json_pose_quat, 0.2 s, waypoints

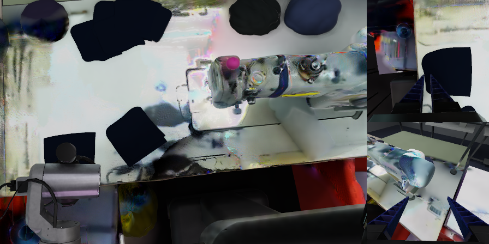R 260 -517 221, 73 39 -56, 50 -87 4, 103. L 158 470 22, 0 34 -94, 100 -2 -1, 18. Camera 169 186 841, 14 -6 -99, -11 -99 4
{"right": {"position": [0.260, -0.517, 0.221], "rotation": [0.105, -0.852, -0.235, -0.455], "gripper": 0.103}, "left": {"position": [0.158, 0.470, 0.022], "rotation": [0.125, -0.704, -0.688, -0.122], "gripper": 0.018}}

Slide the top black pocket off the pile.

{"left": {"position": [0.157, 0.470, 0.022], "rotation": [0.125, -0.705, -0.687, -0.123], "gripper": 0.046}}
